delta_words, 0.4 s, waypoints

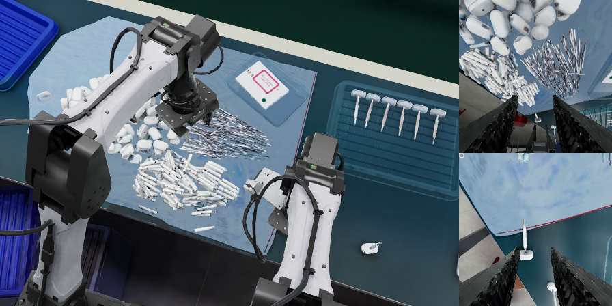R 120 834 182, -2 100 3, 58 -1 82, 47. L -69 790 355, 12 98 -16, 74 2 67, 53. Camera 890, 0 93 36, 100 0 0

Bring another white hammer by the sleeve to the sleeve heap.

R right 4 up 3 near 21 tipnear 2 ccw 1 tipright 1 open 1 L left 8 up 23 near 10 tipaway 1 cw 3 open 1
